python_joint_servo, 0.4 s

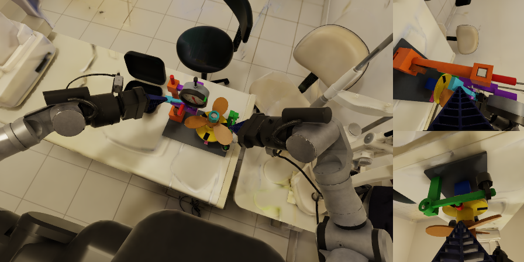R joints -48 -43 24 -104 -74 79 66, 425 -43 143, 18 54 -82, -95 32 0, 0. L joints -3 86 -13 -121 114 14 41, 433 198 202, 68 -61 -42, 31 -28 91, 0. Camera 163 0 786, 32 10 -94, 31 -95 0
right.servo_j([-0.832, -0.744, 0.412, -1.807, -1.295, 1.371, 1.147])
right.gripper.move(0.000)
left.servo_j([-0.056, 1.495, -0.233, -2.115, 1.986, 0.238, 0.712])
left.gripper.move(0.000)

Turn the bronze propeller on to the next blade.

right.servo_j([-0.793, -0.754, 0.415, -1.906, -1.272, 1.375, 1.210])
